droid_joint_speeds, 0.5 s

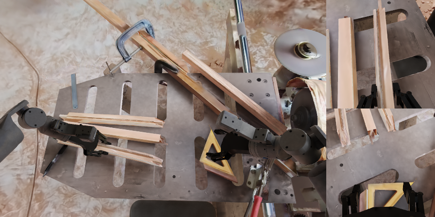R joints 5 55 -16 -123 19 49 52, 349 -129 145, 25 62 -74, 92 -38 0, 72. L joints -72 67 102 -83 -39 -14 -65, 352 232 61, -15 -69 -71, -98 21 0, 27. Camera 140 -3 863, 42 4 -91, 2 -100 -4

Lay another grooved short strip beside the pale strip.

[0.00, 0.00, 0.00, 0.00, 0.00, 0.00, 0.00, 0.00, 0.03, -0.14, 0.00, 0.25, -0.02, -0.12, -0.08, 1.00]
